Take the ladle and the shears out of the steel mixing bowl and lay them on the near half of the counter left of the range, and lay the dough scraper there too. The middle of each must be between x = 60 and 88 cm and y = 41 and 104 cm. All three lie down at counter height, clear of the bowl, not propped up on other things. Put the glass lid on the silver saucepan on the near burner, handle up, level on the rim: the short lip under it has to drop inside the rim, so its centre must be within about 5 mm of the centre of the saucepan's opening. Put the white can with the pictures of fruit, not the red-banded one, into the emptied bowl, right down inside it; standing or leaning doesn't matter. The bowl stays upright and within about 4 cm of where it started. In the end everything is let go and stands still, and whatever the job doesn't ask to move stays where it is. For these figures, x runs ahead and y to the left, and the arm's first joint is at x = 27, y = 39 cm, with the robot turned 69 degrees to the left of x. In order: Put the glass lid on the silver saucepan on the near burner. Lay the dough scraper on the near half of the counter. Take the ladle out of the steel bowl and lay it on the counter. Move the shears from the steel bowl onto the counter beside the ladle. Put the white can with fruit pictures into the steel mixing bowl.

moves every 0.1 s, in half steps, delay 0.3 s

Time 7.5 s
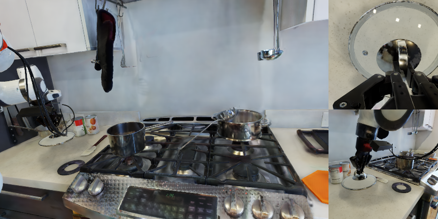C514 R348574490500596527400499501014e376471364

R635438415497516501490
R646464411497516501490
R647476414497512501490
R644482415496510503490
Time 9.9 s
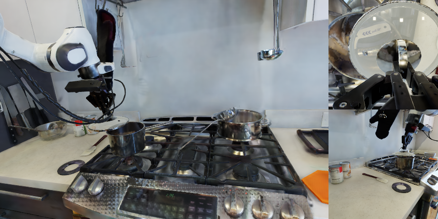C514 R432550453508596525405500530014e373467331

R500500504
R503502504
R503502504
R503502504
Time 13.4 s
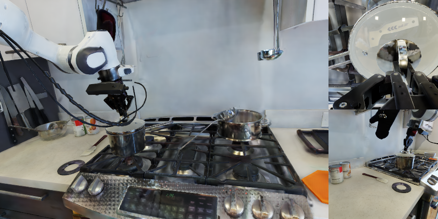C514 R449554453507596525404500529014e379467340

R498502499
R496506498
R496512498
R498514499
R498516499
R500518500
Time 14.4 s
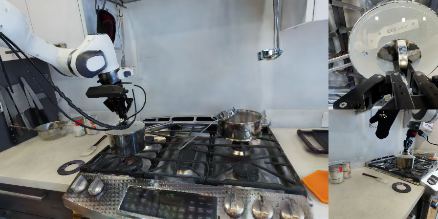C514 R449557453507596526404500529014e379467340

R501504503
R501504503
R501504503
R501504503
R502504501
R502504501
R502504501
R502504501
R502504501
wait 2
R502504501497500501522
R500504500497500501522
R500504500497500501522
R500500500500500500514
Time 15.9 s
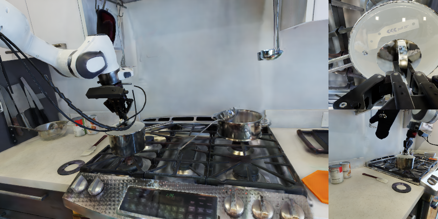C514 R449557453507596526404500529014e379467340

R500494500500500500505
R500492500
R500492500
R499496497
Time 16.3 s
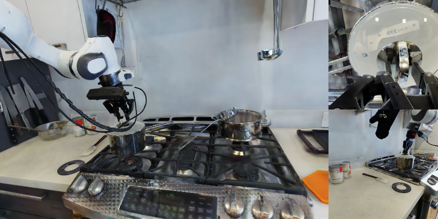C514 R449559453507597525404499529036e380467341

R497498496
R498500495
R498500495
R498500495
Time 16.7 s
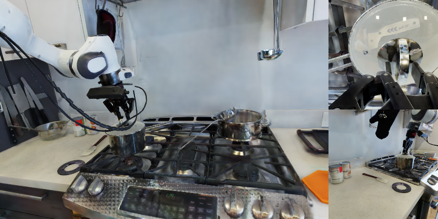C514 R449558454507596526404500529036e380467341

R497480496
R498458499
R497418501500498500500
R497388505
R463398516505494498500
R431422527510492498500
R400494531514492498500
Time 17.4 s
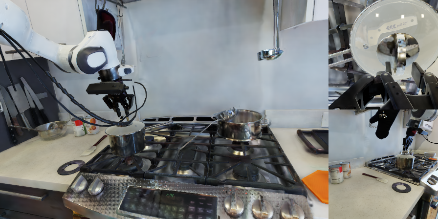C514 R449552454507596526404499528036e379467340

R382554531516492499500
R381600533514496498500
R386620533514498498500
R391622540512500499500
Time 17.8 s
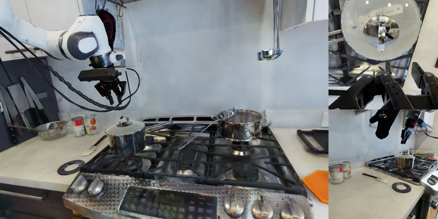C514 R440541459506595531403499522036e376467336

R397616547510500498500
R405612563504502500500
R409612576500500500500
R417610588495500502500
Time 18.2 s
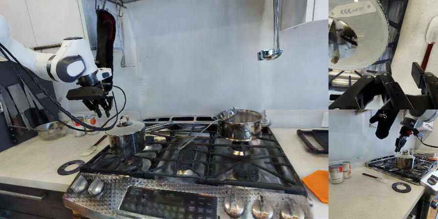C514 R422557465505593536401499517036e375467337

R424610596491500500500
R433600601489500499500
R438592603489500499500
R447578594493500501500
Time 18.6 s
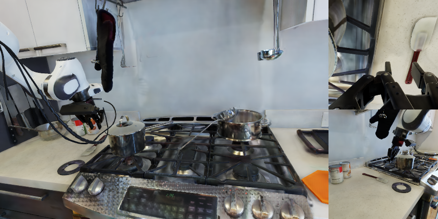C514 R408573474504594534401499514036e377467347

R453568586493502501500
R464554569
R472542557496504500500
R481526540
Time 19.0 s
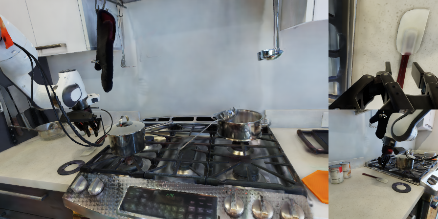C514 R398586485503596528401500512036e383471363

R489514526
R496506513
R496502507
R496502503
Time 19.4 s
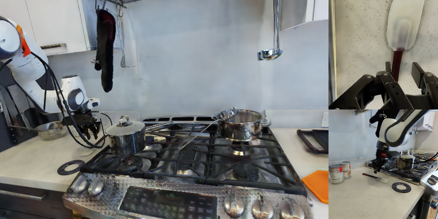C514 R394592492502596526401499511036e386475372

R496502503
R496504503
R497504501
hold
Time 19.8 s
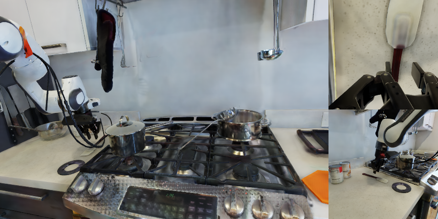C514 R394593493503597526401500512036e386475373

hold
hold
hold
hold
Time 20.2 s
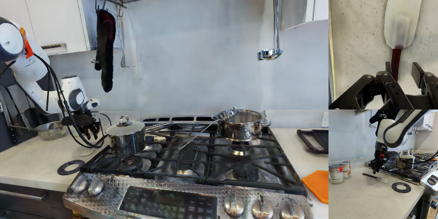C514 R393593494503597526401500513036e386476374

R503516504
R503532508
R504544511
R506550516
R506544519
R506536519
R505526518506502501500
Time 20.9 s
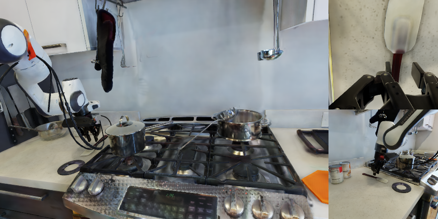C514 R393597493503597524401500513036e387477376

R503518517506502501500
R502510514
R501504512
R502502510
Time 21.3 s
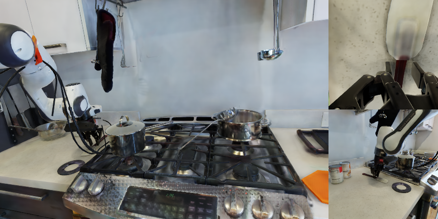C514 R394603494503597524401500513036e388479379

R503500508
R502502505
hold
hold
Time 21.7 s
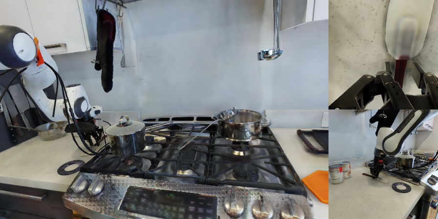C514 R394603496503597525401499514036e389480381

hold
hold
R500500496
R500500496
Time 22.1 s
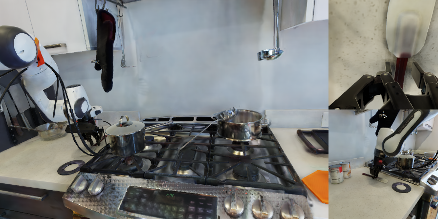C514 R394604496503597526401499514036e389480381

R500500496
R500498496
R502498496
R501498498
R501496498
R501496498
R501496498
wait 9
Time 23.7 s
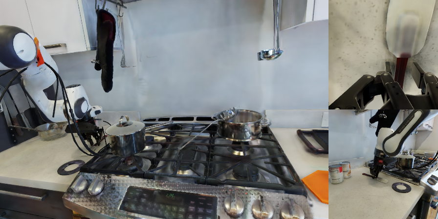C514 R394603496503596526401499514036e388480381

hold
R500500500500500500464
R500500500500500500464
R500500500500500500467
R500500500500500500476
R500500500500500500483
R500500500500500500483
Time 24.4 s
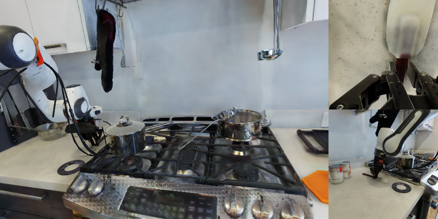C514 R394603496503596526401499514020e388480381

R500500500500500500483
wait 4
R492482498
R484464497
R444458482
R405458467
R372468453
R360474445
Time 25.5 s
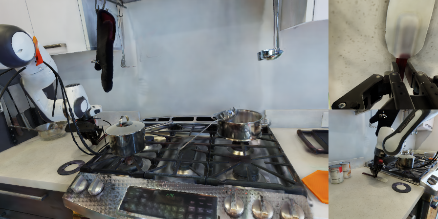C514 R394601496503596527401500514017e388479379

R377486447
R399496453
R433514463
R459528475
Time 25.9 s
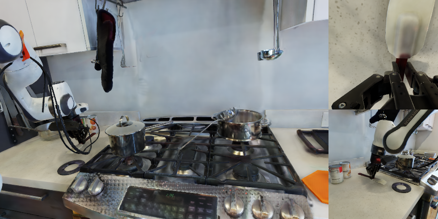C514 R376597492502596528401499513017e383476374

R478532487
R487532496
R487528505
R487526509
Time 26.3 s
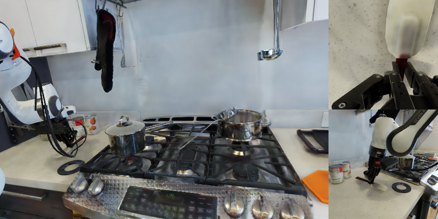C514 R365599486503597526401500514017e379474372

R488520512
R489514513
R491508513
R491506513
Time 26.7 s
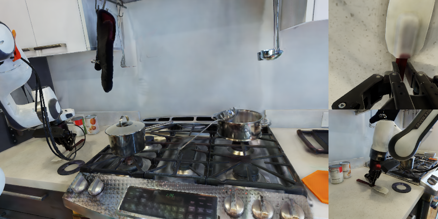C514 R364602484504597525401500514017e379475373

R492506512
R495504511
R497502510
R500500509
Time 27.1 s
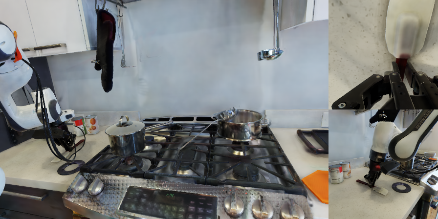C514 R363603484503597526401500514017e379475374

R501498507
hold
hold
hold
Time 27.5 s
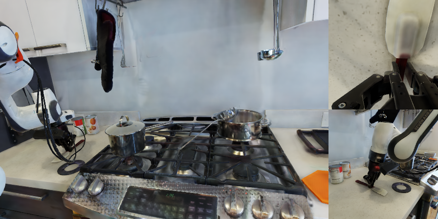C514 R363603485503596526401499514017e379475375

hold
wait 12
R499500497500498500517
R499500497500498500517
R499500497500498500517
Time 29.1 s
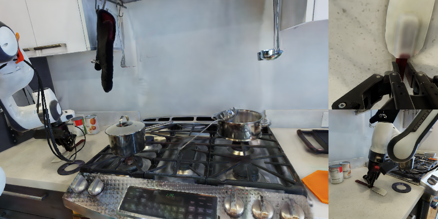C514 R363603486503596526401499514017e379476375

R499500497500498500508
hold
hold
hold
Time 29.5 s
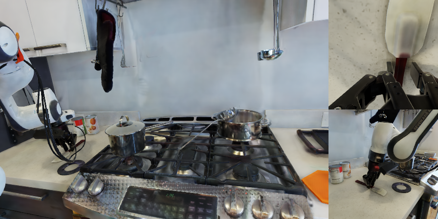C514 R363603486503596526401499514033e379476375

hold
hold
hold
hold
R498476504
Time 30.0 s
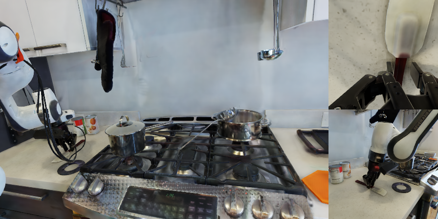C514 R363603486503596526401500513033e379476375

R496454509
R465436532496506503500
R433424554496510505500
R400426578492514507500
R374436594490518511500
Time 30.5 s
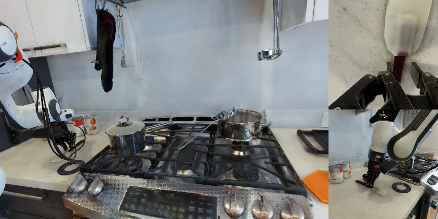C514 R362601486503596526401500513033e379475374

R360450605491522513500
R354462616493524514500
R356470621497524514500
R359472625500524513500
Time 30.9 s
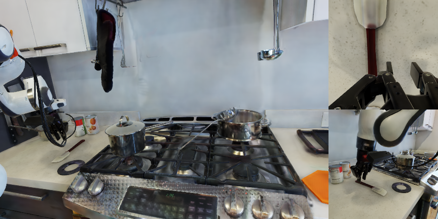C514 R349588494503597524401500516033e376476375

R362472626505524512500
R364470627512524508500
R373472623514524507500
R381474616515524505500
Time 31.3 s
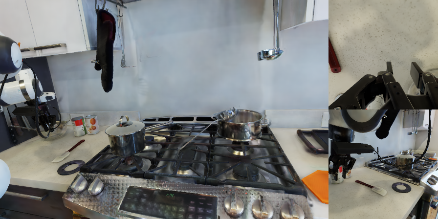C514 R328580507499597524403493524033e371483386

R400482605516522503500
R415486596514520503500
R435494579513516502500
R450498567508514502500
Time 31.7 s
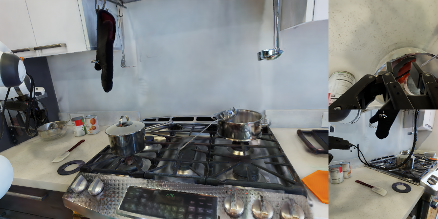C514 R308572521497595531406487531033e364492395

R471506550506512501500
R486510538504512500500
R495512529503510499500
R498514521501508498500
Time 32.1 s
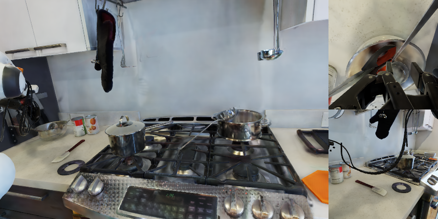C514 R298569529497593536407484534033e358500400

R500512518501508498500
R499514515501508498500
R498514513501506498500
R496510507
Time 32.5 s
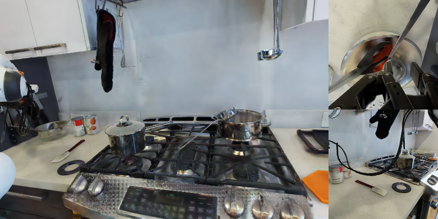C514 R297569532497593537408484535033e356504402

R497504505
hold
R503496499
R504496497
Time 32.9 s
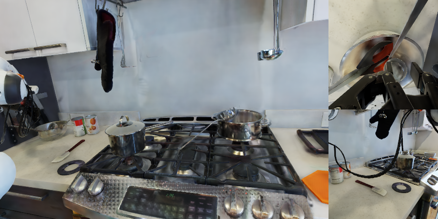C514 R297571533499593537409484537033e355506403

R504498497
R502500496
R502500496
R502500496
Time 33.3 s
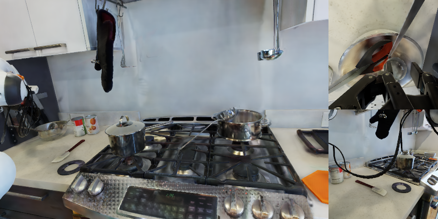C514 R296571534499593537409484538033e354507404

R502500496
R502500496
R502500496
R502500496
R502500496
R502500496
R502500496
R502500496
R502500496
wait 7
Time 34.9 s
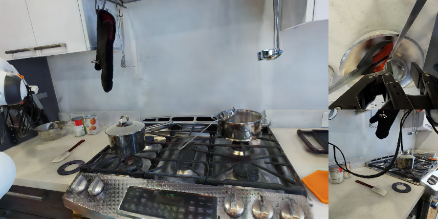C514 R297570533500593537409485538033e354506403

hold
R497522510
R499542520
R497574534502502501500
R496602549
R492608558
R486604560505502503500
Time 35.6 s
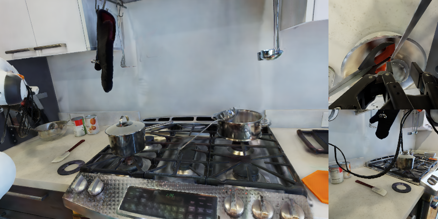C514 R297573533500593536409485538033e354507404

R484582556507500504500
R482562551508500502500
R482538540506500501500
R483528530
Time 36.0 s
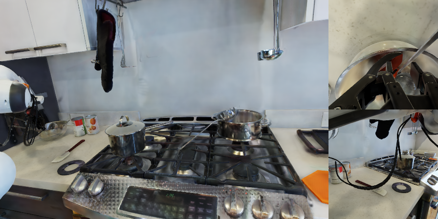C514 R299588537500594535409486539033e354515408

R487520522
R488510521
R490504520
R491502518
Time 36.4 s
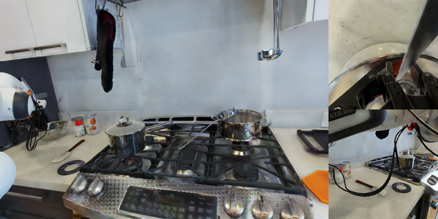C514 R298593540499594535410484540033e352521410

R492500516
R495492515
R497484514
R504484511
